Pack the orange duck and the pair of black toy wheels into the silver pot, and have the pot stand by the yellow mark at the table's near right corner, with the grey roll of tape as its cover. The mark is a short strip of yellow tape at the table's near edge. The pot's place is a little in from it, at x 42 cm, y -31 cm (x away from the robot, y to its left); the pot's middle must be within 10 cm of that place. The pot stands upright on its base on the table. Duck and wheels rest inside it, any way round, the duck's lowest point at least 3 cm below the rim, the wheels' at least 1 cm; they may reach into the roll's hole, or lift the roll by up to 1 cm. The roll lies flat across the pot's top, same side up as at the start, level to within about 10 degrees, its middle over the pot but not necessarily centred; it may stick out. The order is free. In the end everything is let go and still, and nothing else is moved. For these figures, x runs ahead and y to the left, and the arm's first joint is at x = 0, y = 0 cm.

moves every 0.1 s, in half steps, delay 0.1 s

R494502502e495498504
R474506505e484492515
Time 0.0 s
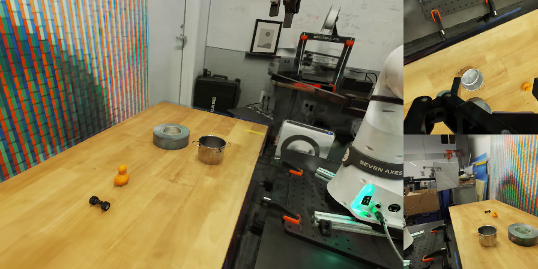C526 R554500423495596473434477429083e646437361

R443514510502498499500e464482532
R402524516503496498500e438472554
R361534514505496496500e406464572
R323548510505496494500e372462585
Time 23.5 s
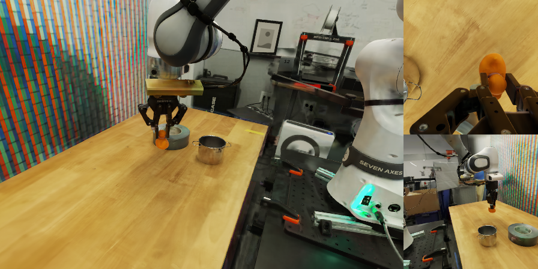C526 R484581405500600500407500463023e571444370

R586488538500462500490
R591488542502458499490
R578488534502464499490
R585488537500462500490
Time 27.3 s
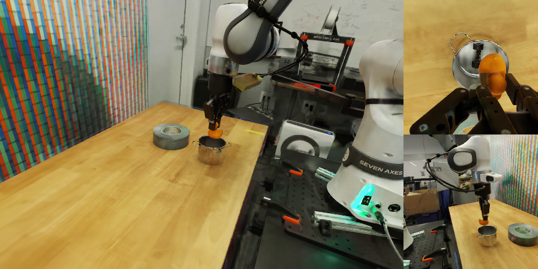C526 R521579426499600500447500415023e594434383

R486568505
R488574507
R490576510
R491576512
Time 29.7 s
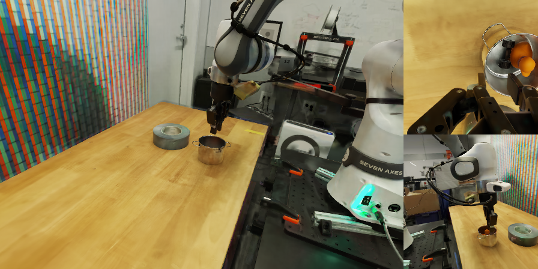C526 R525587438499600502450502413029e583438384

R520500507496496498500
R517500502496496498500
R513500498
R511500494
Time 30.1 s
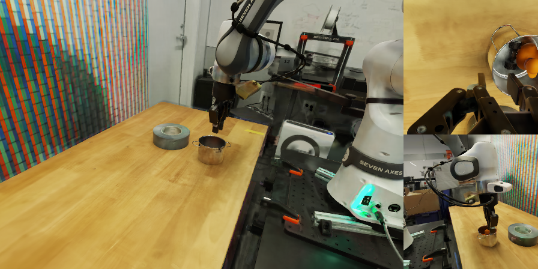C526 R526587440499600502452502412029e584438384

R510500493
R510500493
R510500493
R508500494
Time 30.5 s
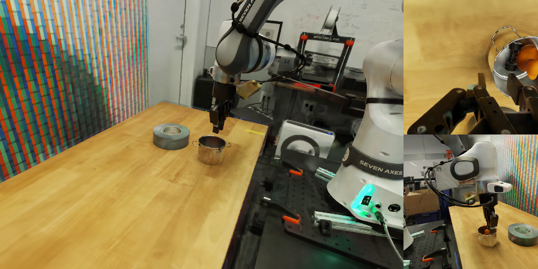C526 R527588440500600502452501412029e584438384

R504498495
R502498496
R500498497
R500496497
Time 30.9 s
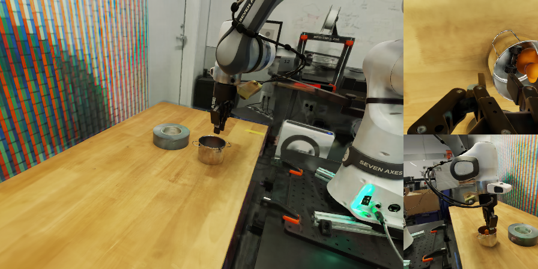C526 R527588440500600501453501412029e584438385

R500496497
R500496497
R499496498
R499498498
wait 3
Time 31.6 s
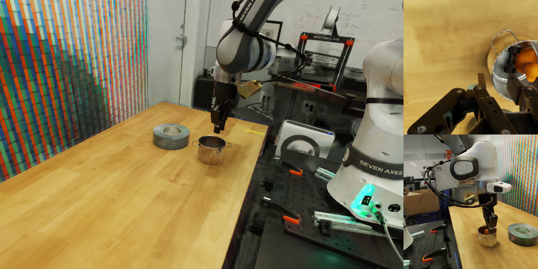C526 R527587439500600500453500412029e584438385

hold
R500518500
R499536498
R498556501
R498572507
R498566514505500496500
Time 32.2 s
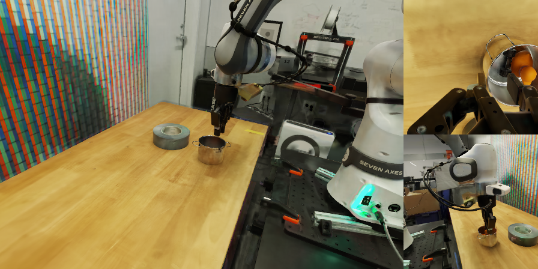C526 R528590437499600498452497412029e583438385

R497556520506500495500
R491538522508500497500
R487526522507500500500
R486518521507500500500
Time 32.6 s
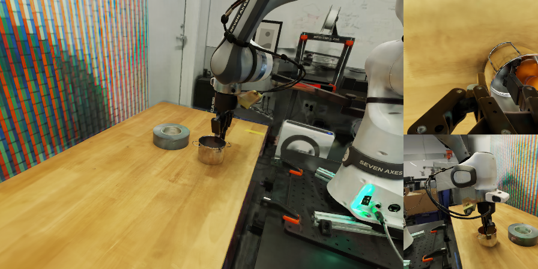C526 R529596437500600497452498412029e578441385

R487516520506500501500
R490516520506500501471
R492516519506500501471
R492516516504500499474
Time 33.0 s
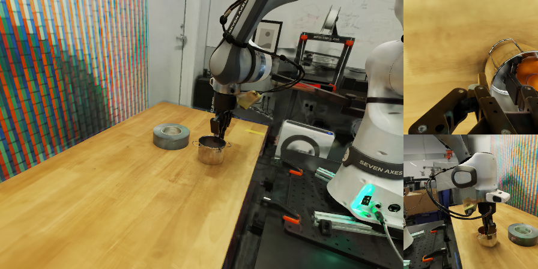C526 R528596437500600498452498412021e577442386

R496514511503500498483
R496510505502500499493
R501502502502500499495
R504488502502500499495
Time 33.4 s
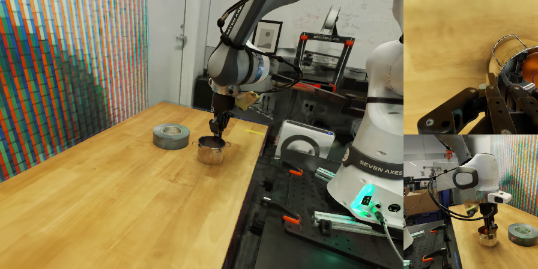C526 R527597439499600500452499412005e575443386

R504474502502500499495
R511460522
R520448537
R528452554
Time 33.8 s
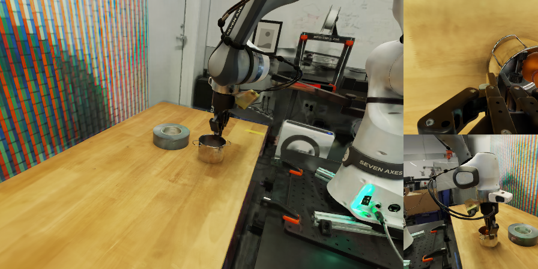C526 R527596442500600501453501411005e576442386

R535458564
R538468564
R541476572494500499495
R542482576494498499495
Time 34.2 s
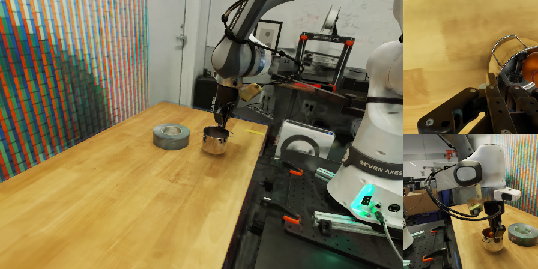C526 R532592453499600503452502412005e578442389

R541486579493498498495
R539490583495498496495
R538494584
R535494584
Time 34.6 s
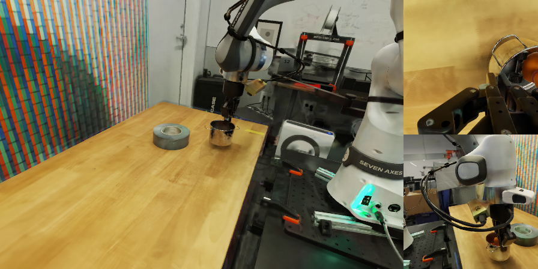C526 R538591466499600502452502412005e578443394

R535496584
R533496585
R532494581
R521494559
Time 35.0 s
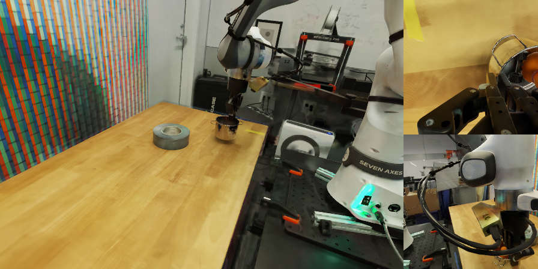C526 R544591479500600503453503412005e576446399

R516494548
R510494537
R507494532494500502495
R507494530494500502495
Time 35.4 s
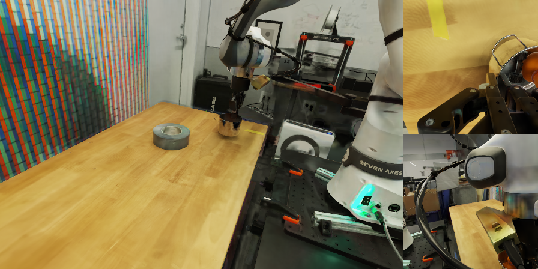C526 R548591488501600503453503412005e575448404

R506492525
R504492519
R502490513
R501490512
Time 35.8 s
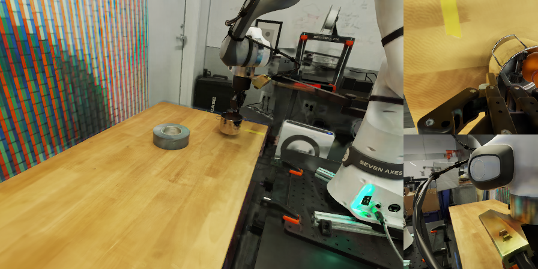C526 R549591493501600502453502412005e574450406

R501490512
R503490510
R502490506
R500490500
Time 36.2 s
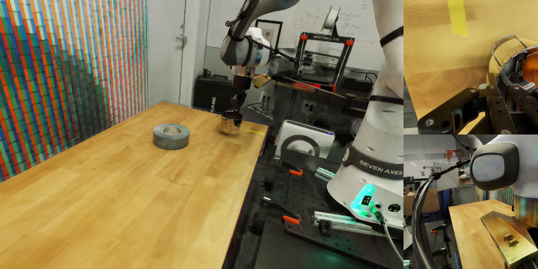C526 R550591495501600502453502412005e574451408

R496490495
R495488494
R495490494
R498490497
